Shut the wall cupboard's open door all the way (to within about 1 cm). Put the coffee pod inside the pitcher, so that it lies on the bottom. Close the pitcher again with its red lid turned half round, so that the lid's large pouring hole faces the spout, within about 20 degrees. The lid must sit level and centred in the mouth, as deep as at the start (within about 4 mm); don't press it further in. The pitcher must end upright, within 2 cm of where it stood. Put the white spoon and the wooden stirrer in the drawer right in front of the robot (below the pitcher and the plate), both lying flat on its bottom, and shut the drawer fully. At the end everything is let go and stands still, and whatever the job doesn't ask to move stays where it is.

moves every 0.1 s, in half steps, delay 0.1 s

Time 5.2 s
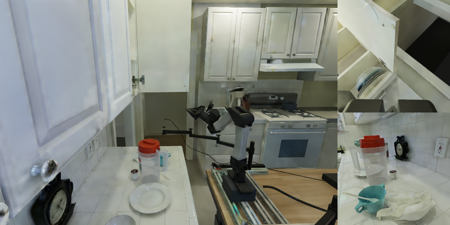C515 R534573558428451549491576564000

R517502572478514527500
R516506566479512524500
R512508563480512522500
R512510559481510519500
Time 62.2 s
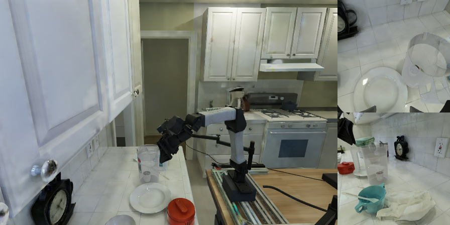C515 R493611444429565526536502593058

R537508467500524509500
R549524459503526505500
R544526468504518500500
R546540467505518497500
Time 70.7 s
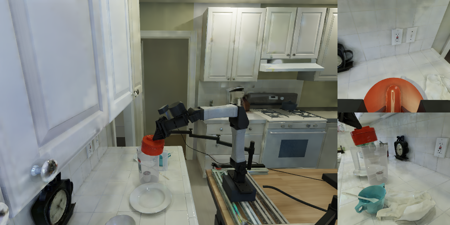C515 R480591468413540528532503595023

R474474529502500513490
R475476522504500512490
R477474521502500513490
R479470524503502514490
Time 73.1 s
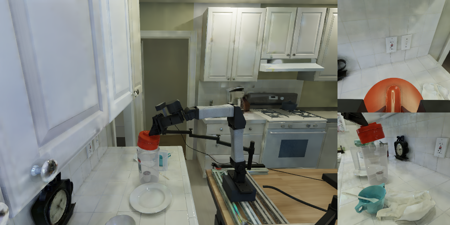C515 R474589477411534529533504594023

R509544500499502494490
R520554499499500485490
R523548497497500481490
R520544499495500478490
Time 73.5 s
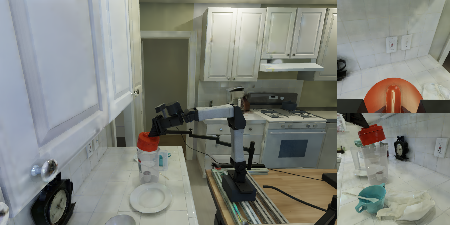C515 R474591477411534529533504594023

R518548500494500471490
R513546500493500470490
R508542498491500469490
R508546498490498467490
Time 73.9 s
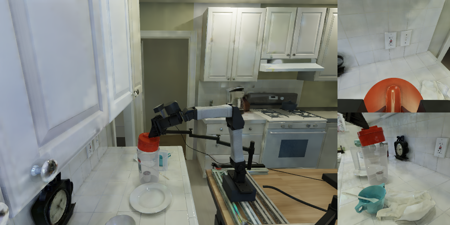C515 R473592478413539530534502594023

R510548497490498467490
R510548497488498468490
R510548497488498468490
R507544496489498474490
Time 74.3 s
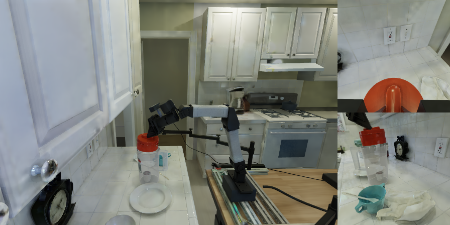C515 R471593479417547529534502594023

R506542495491498478490
R510542493493498481490
R511542495494500483490
R512546496493500486490
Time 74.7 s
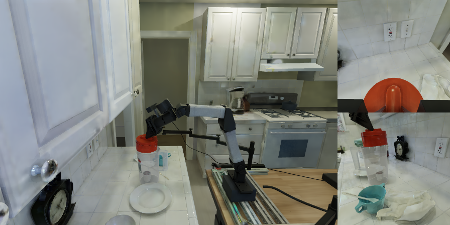C515 R469594479419551528534502594023

R512548496493500486490
R512546496494500488490
R511546495495500487490
R511546495495498487490
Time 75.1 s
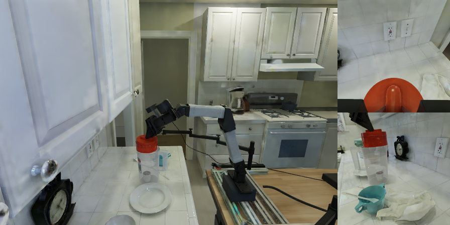C515 R469595480419551528534503594023

R511544495495498487490
R511546495495498487490
R511544495495498487490
R511540495494500488490
R511538495495500487490
R512538496495500487490
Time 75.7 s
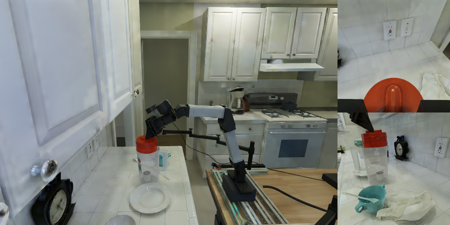C515 R469596480419551528534503594023

R511538495495500487490
R512536496496500488490
R512536494495500487490
R512536494495498487490
R516534492497498486490
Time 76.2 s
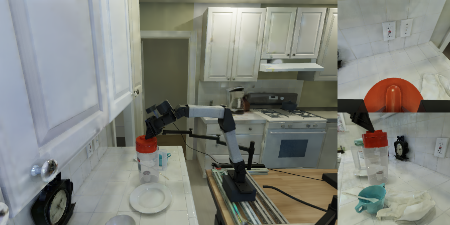C515 R469596480419551528535503594023

R516534492497498486490
R516534492497498486490
R516534492497498486490
R514534493497498486490
R516534492497498486490
R516522492498498492490
R515512490501500497490
R519504488503500501490
R520496490504500503490
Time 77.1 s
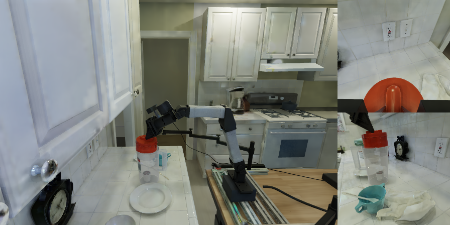C515 R469596480418550529535504594023

R522494491504500503490
R523490488
R525488487504500500490
R520488492
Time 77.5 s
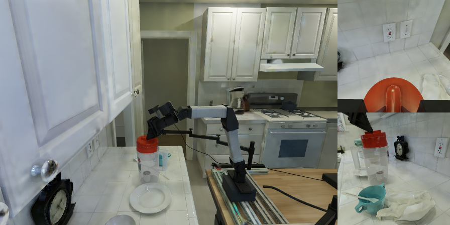C515 R471596480417548528535505594023

R518484495
R515482499
R515482499
R515482499
R515482499
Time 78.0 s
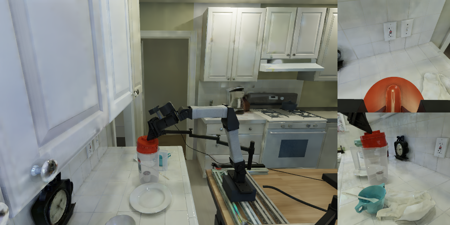C515 R472597479417549528534504594023

R513482498
R497456504505500513490
R496456505503500514490
R494456505503500514490
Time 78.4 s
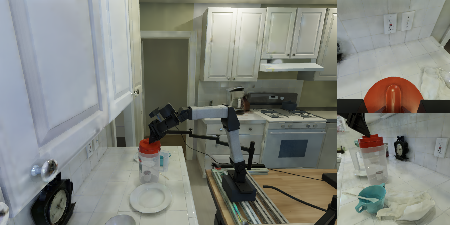C515 R474600478420553528534502594023

R494458505503500514490
R494462505502500513490
R491468505504500512490
R488476504503500510490
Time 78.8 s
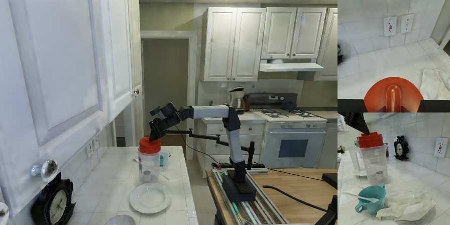C515 R475598478419551528534503594023

R487482502502500508490
R489486501499500507490
R491488500
R494492501
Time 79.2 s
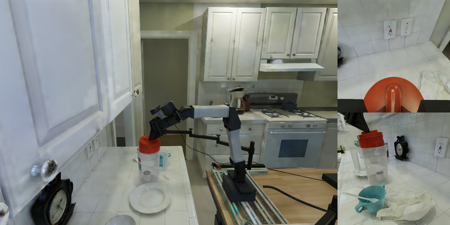C515 R474596478418549528534502594023

R496494500
R496496502
R496496500
R497496499
R497496499
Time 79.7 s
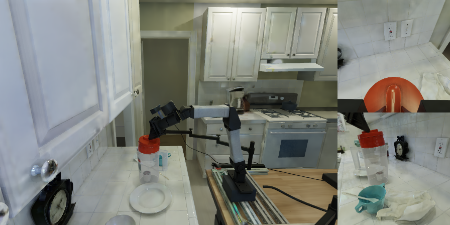C515 R474595478417548528534503594023

hold
hold
hold
R498502496
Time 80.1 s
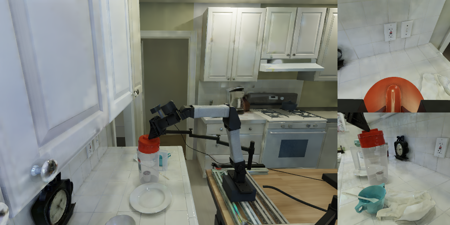C515 R473595478417548528534503594023

R498504496
R499504498
R502508499499500498490
R504512498500500496490
R504514498498500492490
R504516500497500490490
R503518501496500488490
R505532497496500484490
R505548497495500478490
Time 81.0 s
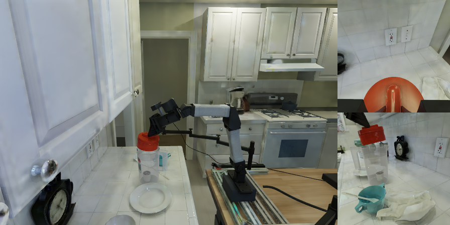C515 R473590478415545528534505594023

R504560500496500475490
R503568501497500472490
R504574503496500471490
R502570504497500472490
